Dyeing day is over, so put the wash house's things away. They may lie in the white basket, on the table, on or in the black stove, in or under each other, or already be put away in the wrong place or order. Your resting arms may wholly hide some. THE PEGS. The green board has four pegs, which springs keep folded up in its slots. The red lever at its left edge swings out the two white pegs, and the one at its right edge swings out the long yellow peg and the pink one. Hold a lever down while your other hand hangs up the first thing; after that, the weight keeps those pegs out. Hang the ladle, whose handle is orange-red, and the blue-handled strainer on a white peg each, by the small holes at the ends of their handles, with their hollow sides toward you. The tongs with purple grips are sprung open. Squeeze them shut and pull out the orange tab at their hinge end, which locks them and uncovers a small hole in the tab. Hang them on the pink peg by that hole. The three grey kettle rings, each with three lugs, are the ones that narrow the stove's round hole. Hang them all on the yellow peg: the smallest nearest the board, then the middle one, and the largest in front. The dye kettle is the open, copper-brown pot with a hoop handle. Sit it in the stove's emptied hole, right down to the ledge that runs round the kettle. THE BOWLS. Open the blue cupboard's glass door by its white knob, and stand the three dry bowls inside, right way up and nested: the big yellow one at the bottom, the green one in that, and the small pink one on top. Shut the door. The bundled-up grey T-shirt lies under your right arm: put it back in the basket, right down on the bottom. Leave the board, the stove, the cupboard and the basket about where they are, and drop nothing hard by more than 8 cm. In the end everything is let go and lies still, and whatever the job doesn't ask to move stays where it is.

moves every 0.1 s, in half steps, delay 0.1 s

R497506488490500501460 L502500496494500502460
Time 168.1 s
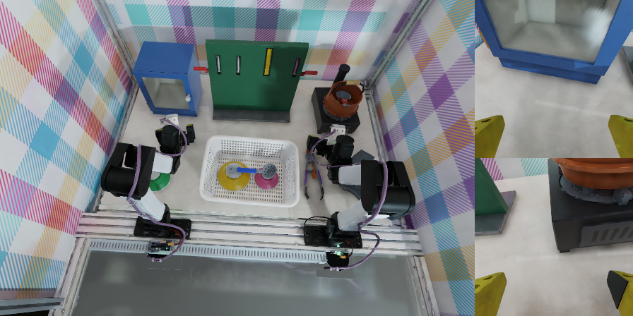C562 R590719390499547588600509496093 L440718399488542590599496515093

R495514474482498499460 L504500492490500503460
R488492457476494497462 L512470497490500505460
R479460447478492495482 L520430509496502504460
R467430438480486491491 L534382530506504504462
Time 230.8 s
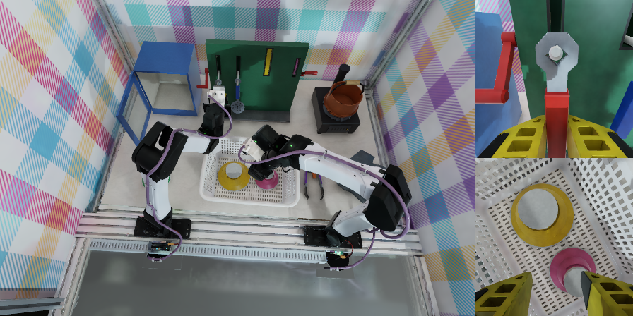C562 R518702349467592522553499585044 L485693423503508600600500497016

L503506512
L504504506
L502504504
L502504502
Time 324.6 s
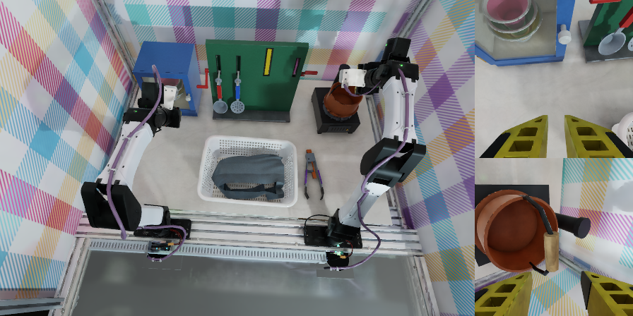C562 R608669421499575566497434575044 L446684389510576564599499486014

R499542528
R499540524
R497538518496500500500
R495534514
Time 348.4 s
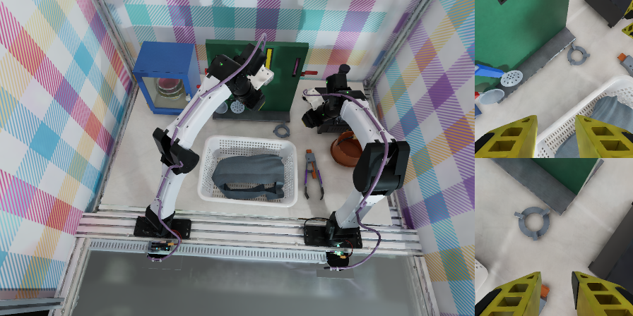C562 R571697400476588541580494560028 L517671392531588535572502431033

R562350501557544513500 L616604502496558498500
R555346511567552517500 L615580522507558486500
R553338525575558520500 L614562538517558477500
R534346538580558528500 L592562543517552477500
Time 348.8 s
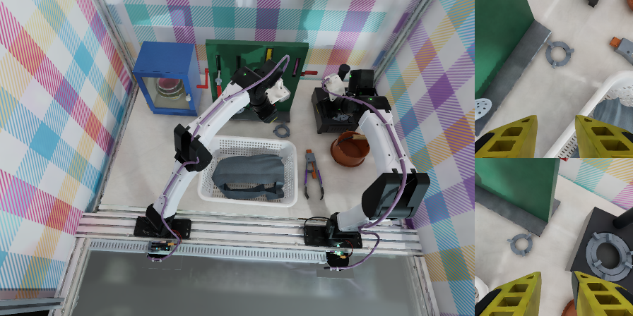C562 R579671399481568571591486538028 L532688394538589524551502414033

R517354549582556534500 L572580542513548481500
R483398559570546536500 L542612536503540490500
R453430562558534539500 L522632533498536494500
R456464548540524530500 L500632530496530496500
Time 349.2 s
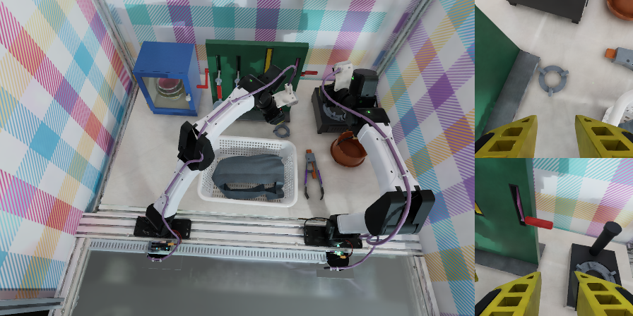C562 R575658405486543589598491519028 L539697397547586521535504406033

R472490539525518521500 L491624526496526496500
R497506524512516509500 L489598513494518496500
R511510513508514504500 L492576502492514498500
R516504507506512502500 L500550498492510496500
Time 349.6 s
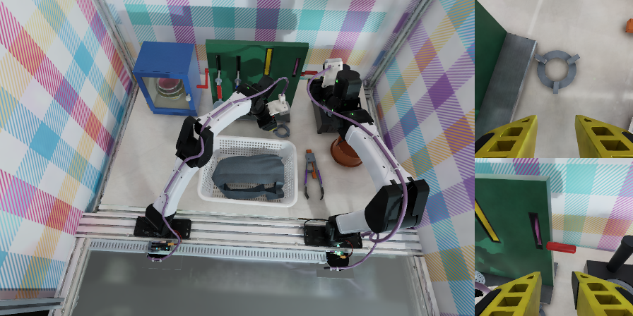C562 R568657409485533593599499516028 L535713401547587515527503404033

R518502505506512502500 L504536496494508496500
R516502505506512500500 L504534494492506498500
R516502505506512500500 L500536492490504499500
R516502505506510500500 L500532492490504499500
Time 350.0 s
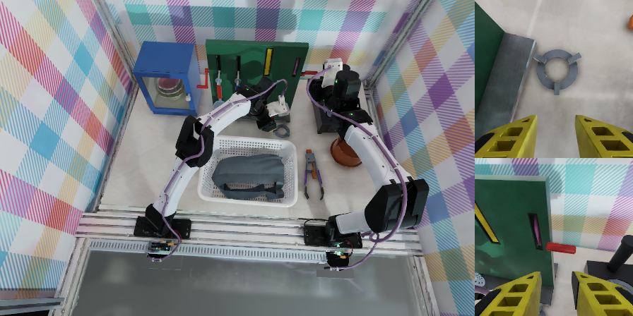C562 R568657410486533593599500515028 L536715401548586515525503403033

R516504503506510500500 L500532492490504499500
R514502503504508500500 L498532494492504500500
R512498501504506500500 L498526494494502502500
R508492502 L498514496
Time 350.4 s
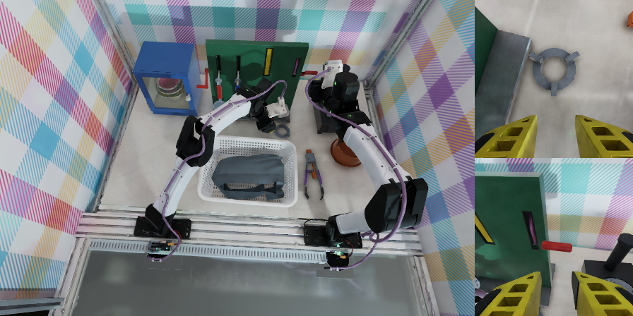C562 R569658410489532594599499512028 L536718401549586512524500403033

R504496500
hold
hold
hold
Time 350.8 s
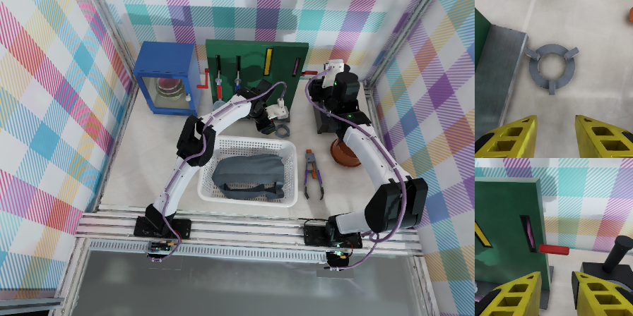C562 R569658410490530595599499511028 L535719400548587511523499403033

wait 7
L504504504
L508510510502500498500
L517528513
L525544519
L529550519
L531542516
L531524514
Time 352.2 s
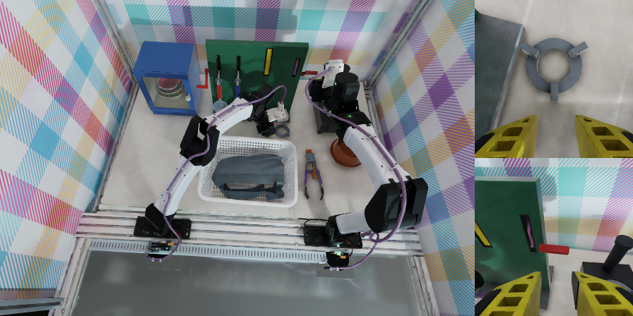C562 R569658410490531595599499511028 L536727402547588509523498403033

L533512516506500496500
L531506514506500496500
L529506511
L522504503
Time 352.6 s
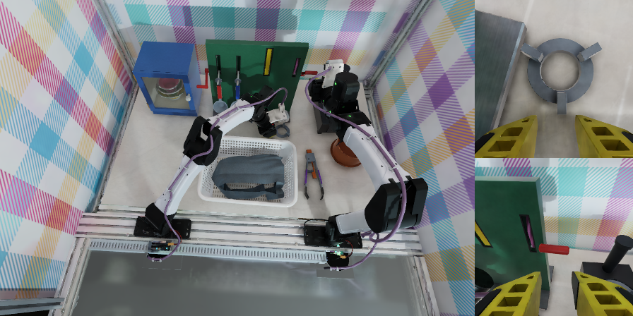C562 R569658410490531595599499511028 L538731404548587510523498403033

L520500501
L520496501
L520496501
L520496501
L520496501
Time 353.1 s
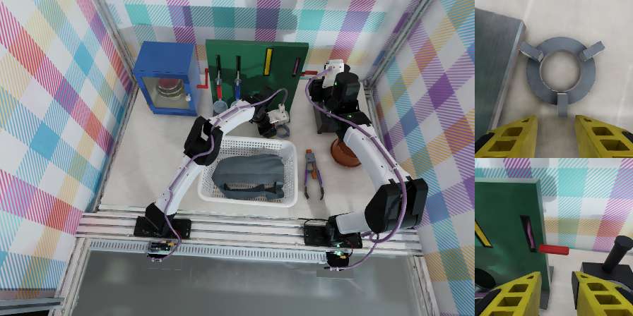C562 R569658410490530595599499511028 L538731404548587510523498403033

L518496501
L510498501
L502500504
L496502504
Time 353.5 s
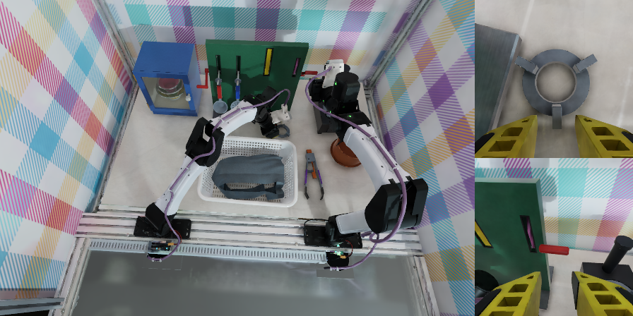C562 R569658410490530595599499511028 L541731403549587510522499402033

L496502504
L496502504
L496502504
L496502504
L496502504
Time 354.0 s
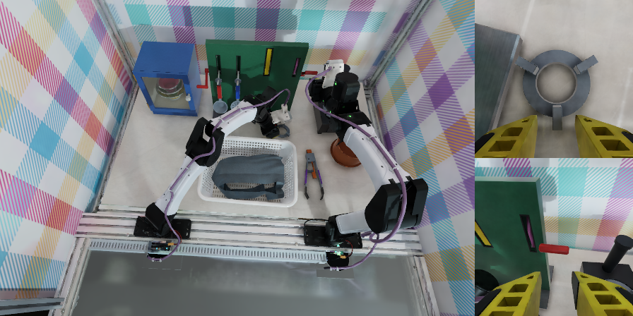C562 R569658410490531595599499511028 L541731403549587510523499403033

L496500502
L496498502
hold
R500500500500500500478 L498498500500500500466
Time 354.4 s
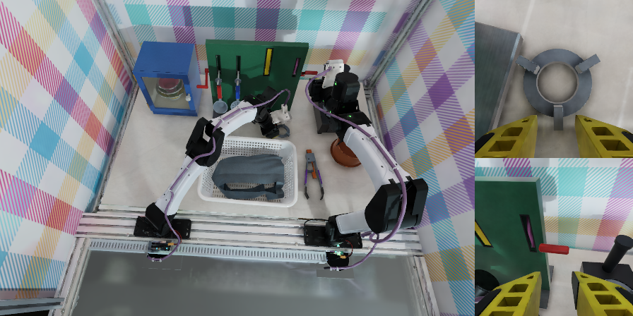C562 R569658410490531595599499511028 L541731403549587511523499403033

R502502500498502500478 L500498500500500500466
R500500500500500500491 L500498500500500500488
R500498500 L500498500500500500493
L500498498500500500493
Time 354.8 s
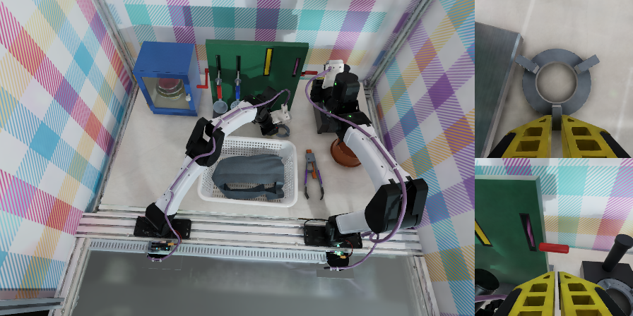C562 R569658410490531595599499511002 L541731403549587511523499403008

L498498498500500500493
L496496496498500502493
L494494494
L496472494500502502493
L496452496502504502493
L500428506516512499493
L505412514530520496493
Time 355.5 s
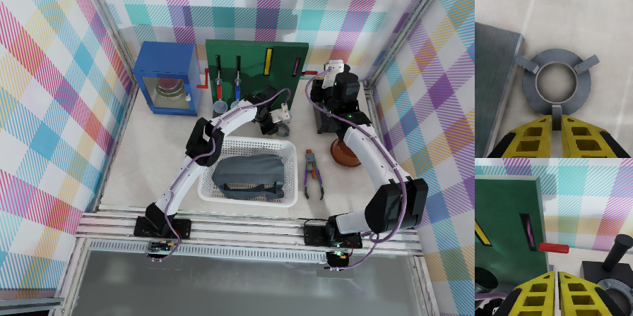C562 R569658410490531595599499511002 L541728404548587512523501403008

L501416514544530498493
L503404518558536495493
L503394518566538493493
L509386522572540490493
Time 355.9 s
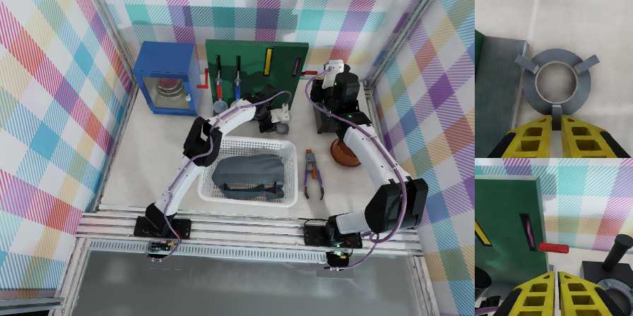C562 R569658410490531595599499511002 L539726405547586517511513402008

L511388521576538492493
L511392519578538494493
L511392515580536496493
L509388516584534496493
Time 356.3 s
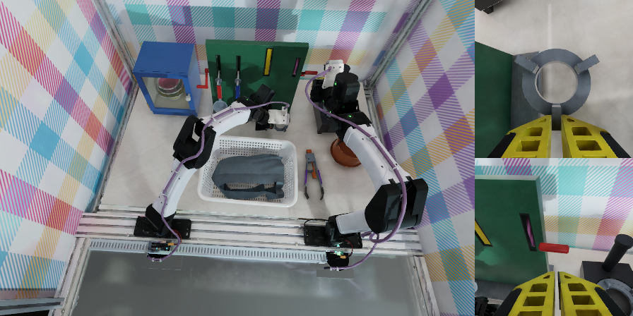C562 R569658410490531595599499511002 L537720406551580532495540408008

L507378516588528494493
L503368516590524493493
R499496510 L497352514594518491493
R497494518 L490342508598514489493
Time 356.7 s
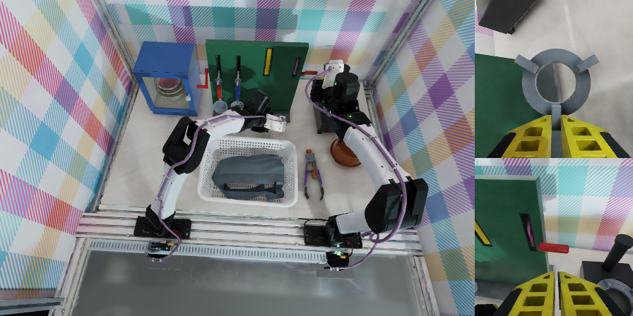C562 R569658410490531595599499511002 L534715406554569548481565427008

R493494550 L474332497599506485493
R488496583504500500500 L463324488601500481493
R487516597504500500500 L449316477597490473493
R487538595 L438308469594484467493
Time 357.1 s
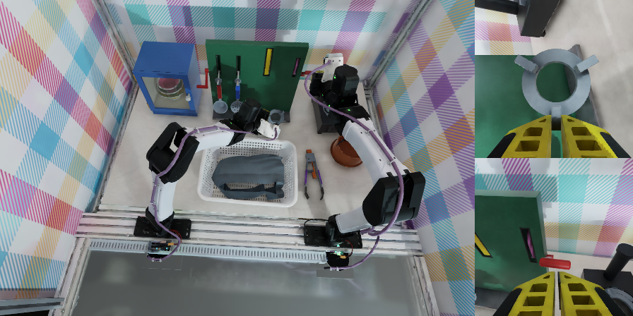C562 R568656416490529595599499511002 L528705404557548566477587456008

R493548562504500502500 L440314467584480462493
R496544538510500501500 L442322469576478458493
R499552520510500501500 L461352480558482463493
R499586512 L473382483543486470493
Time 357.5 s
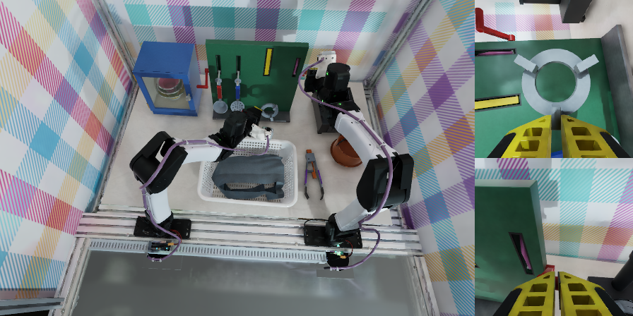C562 R567661424490526596599499511002 L520690400555517582490599486008

R501604514 L483408487531492478493
R501614520492500498500 L487428485521496485493
R499600528492500498500 L487438485517498487493
R502586530 L489442485515498489493
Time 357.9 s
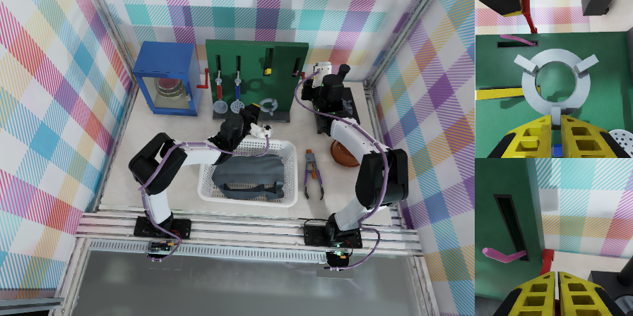C562 R567672424490528596599499511002 L519686400553510584494599492008

R503566524496500500500 L489442485515498489493
R505558520496500500500 L489442485515498489493
R505548514 L489442485515500489493
R505544512 L489442485515500487493
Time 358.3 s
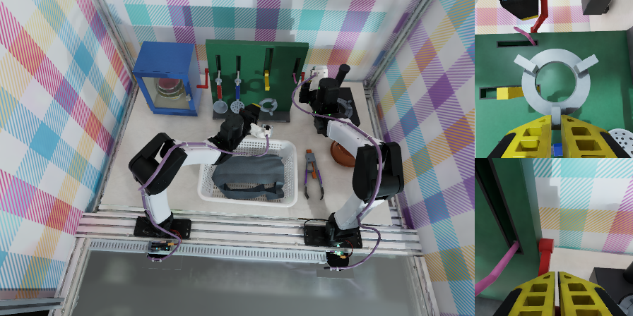C562 R567678426490528595599499510002 L519686400553510584494599492008

R503544510494500498500 L491444486515500489493
R503544510492500498500 L496458492512500491493
R502546508492500498500 L500480496506500496493
R502546508492500498500
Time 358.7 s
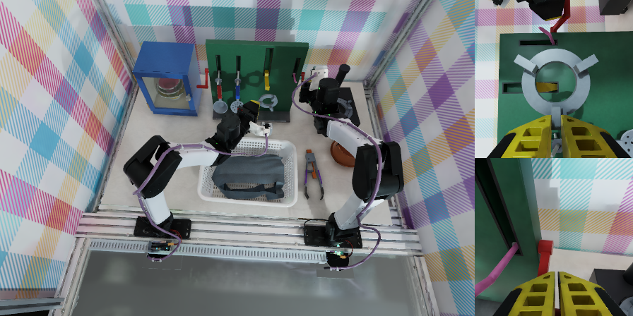C562 R567678427490528596599499510002 L518679398553501585499600499008

R502540508494500500500 L500508500
R502524504 L500510500
R498518500 L500508500
R494516498 L500506500
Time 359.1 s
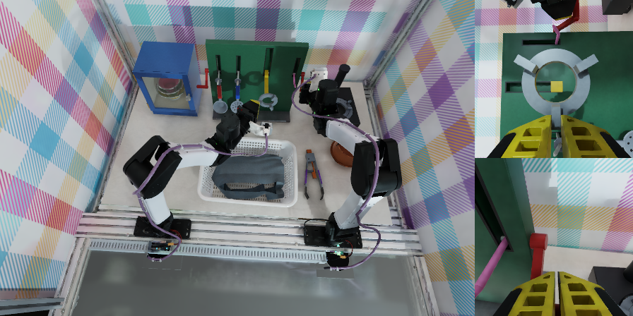C562 R568681428491528595600499509002 L518678398553501585499600499008

R494516498494498500500 L500506500
R494516498494498500500 L500506500
R494516498494498500500 L500506500
R496516498494498500500 L500506500
R498516498 L500504500
R498516498 L500504502
R496516498 L500504502
R496516498494498500500 L502504500
R496516498494498500500 L502504500
R496516498494498500500 L500504500
R496516498 L502504500
R496516498
R496516498
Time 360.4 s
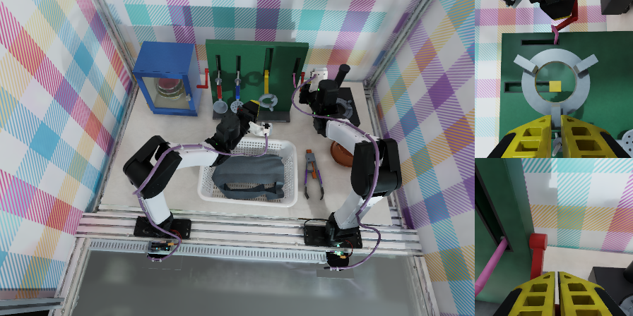C562 R568681428491528596600499509002 L518679398553501585499600499008

R496516498
R496516498
R496514498
R496516498
R496516498 L500500508
R496516498 L499500514498504500493
R496516498 L498498530
R496516498 L500496544
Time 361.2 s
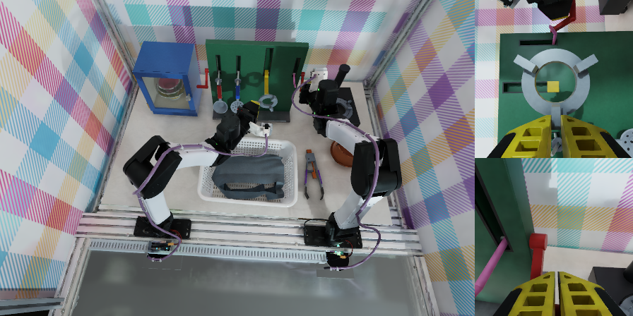C562 R568681428491528596600499509002 L518679398553503585498600498008

R498516498 L501492558
R498516498 L505496564
R496516498 L509508562
R496516498494498500500 L511516560498506500492
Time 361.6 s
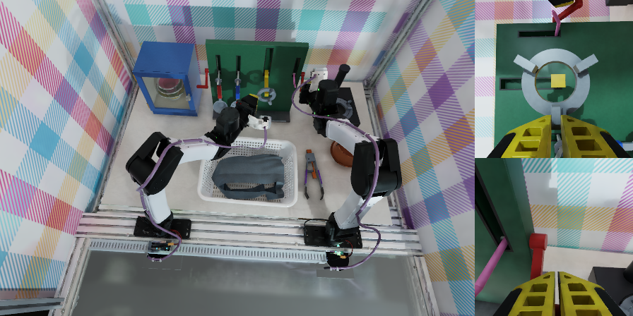C562 R568681428491528596600499509002 L517678405552502585499600499008

R496516498 L513518559498506498492
R496516498 L511518558498506498492
R496516498 L508512544500506498492
R496516498 L506510540500506498492
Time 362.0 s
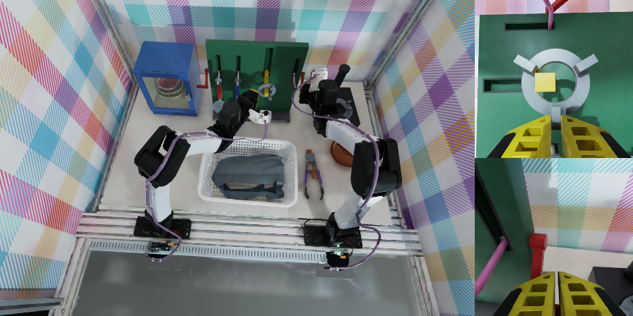C562 R568681428491528596600499509002 L518681413552503586498600498008

R498516498 L508506538500506498492
R496516498 L508506542500506496492
R496516498 L506508536
R496516498 L504512532
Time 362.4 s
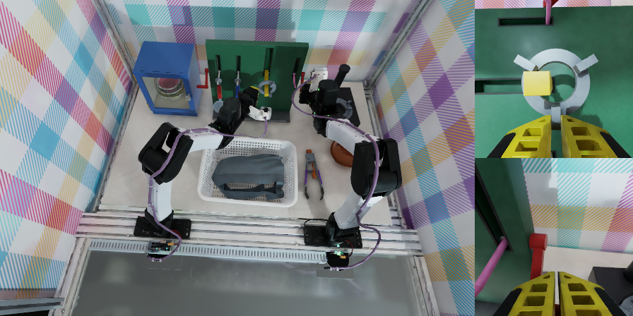C562 R568681428491528596600499509002 L518681417552503585498600498008

R498516498 L504512530
R498516498 L504510530
R496516498 L503510528
R496516498494498500500 L501510526500502498492
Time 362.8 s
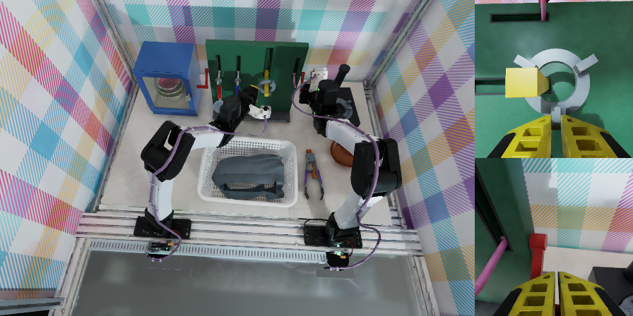C562 R568681428491528596600499509002 L518683419552503585498600498008

R496516498 L503512524
R496516498 L501508522
R496516498 L501508520
R496516498 L501508520
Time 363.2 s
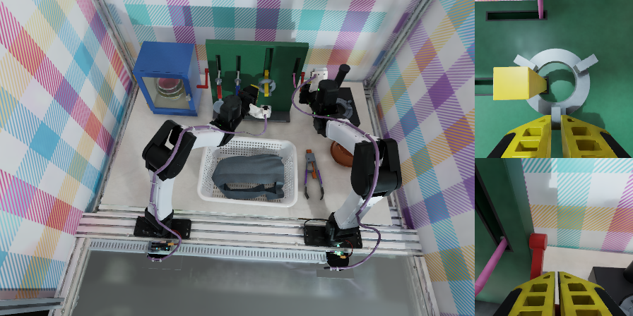C562 R568681428491528596600499509002 L518683420552503585498600497008

R498514498 L501508518
R498514498 L501508518
R498514498 L501508518
R496514498 L501508514
R496514498 L502506506
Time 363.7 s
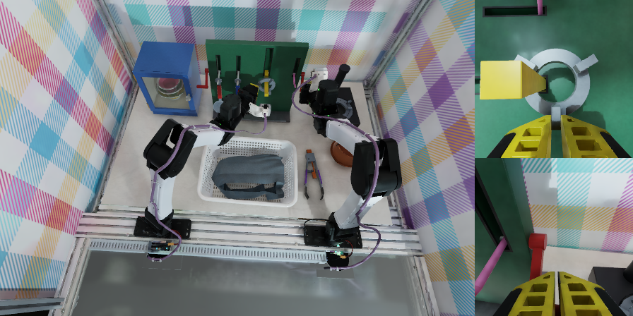C562 R568681428491528596600499509002 L518684422552503585498600498008

R498514498 L504506502
R498514498 L504506500
R498514498 L504506500
R498514498 L502506498
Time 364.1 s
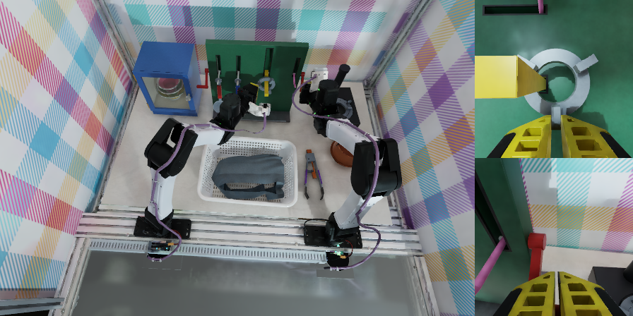C562 R568681428491528596600499509002 L518684423553502585499600498008

R498512498 L502506498
R498512498 L502506498
R498512498 L502504498
R498512498 L502504498
R498512498 L502504498
R498512498 L502504498
R498512498 L502506498
R498512498 L502504498
R498512498 L502504498
R498512498 L502504498
R498512498 L502504500
R498512498 L500504500
R498512498 L500504500
R498514498 L502504500498502500528
R498516496494498498500 L502504500498502500528
R498514498 L500502500500500500521
R498512498 L496494502
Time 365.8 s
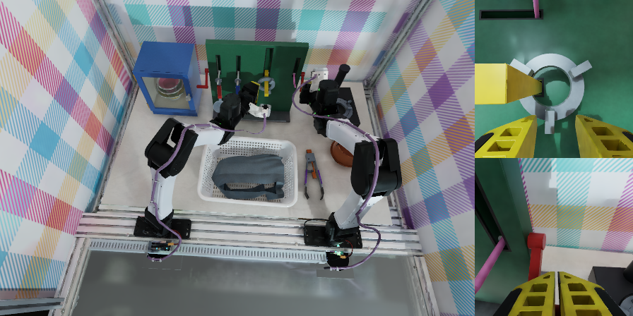C562 R568681428491528595600499509002 L519685422554504584498600497034

R498512498 L494490500
R498512498 L492488500504496498500
R498512498 L489486485504494498500
R498514496 L488482471504494496500
R497510486494500498500 L481484439504494498500
R499506478494500498500 L477474411504494496500
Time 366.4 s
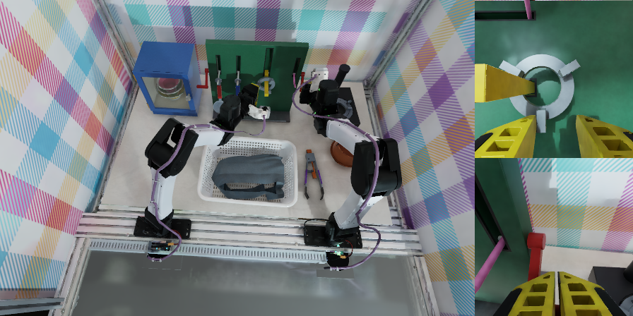C562 R568682428491528595600500509002 L519689421555507584497600494035

R503502448492500498500 L478468389502500502500
R506496416490500499500 L478464387500506506500
R512502385480500497500 L471480399489518521500
R518514373472500497500 L467508412476528537500
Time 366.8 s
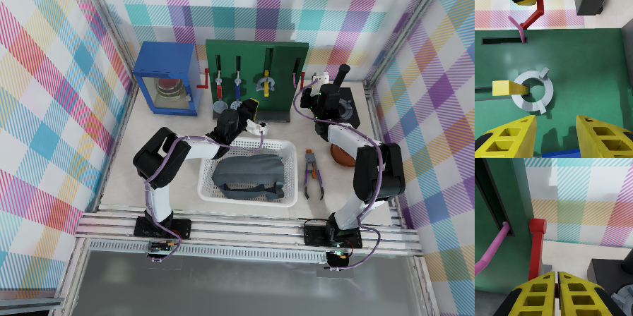C562 R569684422491532594599499510002 L517690404558513580492599490035

R522536385460502498500 L466516416462542544500
R521540403456504498500 L463524410452552548500
R520552417448506499500 L457506406442556543500
R520570419442508497500 L461480398436560537500
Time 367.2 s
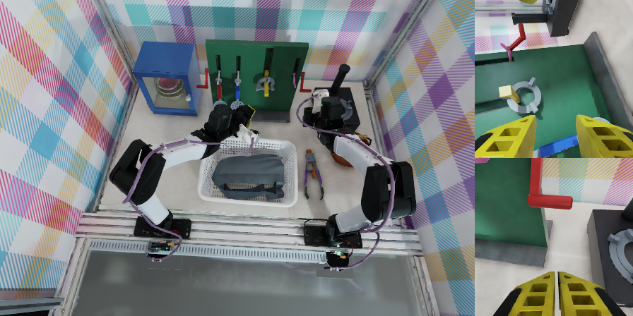C562 R570696405490556582599500512002 L512690394566537565472593476035

R522560417442508497500 L466446386427562526500
R522548421444510497500 L466430374421562518500
R522534425446510495500 L465412368412558508500
R524528423448512495500 L467410367404554505500
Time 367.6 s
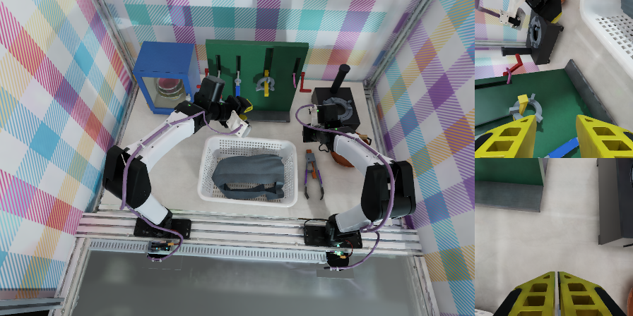C562 R572713389493584554600502510002 L508671385576558530454580461035

R526520415448512495500 L472426379400544503500
R527514410448512495500 L470432387402536501500
R527504408448512493500 L476452413424524500500
R525496409448510493500 L483464437448516497500
